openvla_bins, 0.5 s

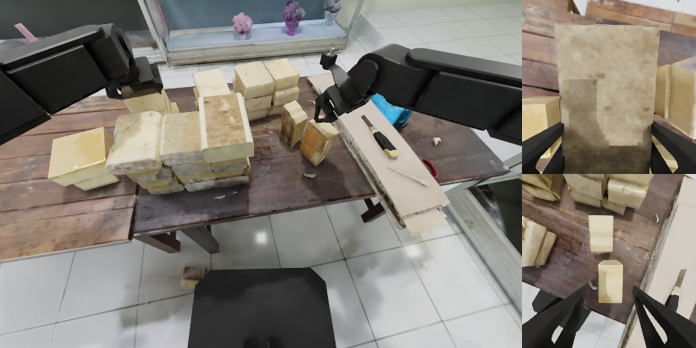R 176 -160 519, -23 20 95, 83 -47 30, 70. L -328 -224 550, -15 17 97, 93 -30 20, 83. Base. Camera 545, 2 -51 -86

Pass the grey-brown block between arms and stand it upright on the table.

128 128 128 128 128 128 178 128 128 128 128 128 128 199 128 128 128
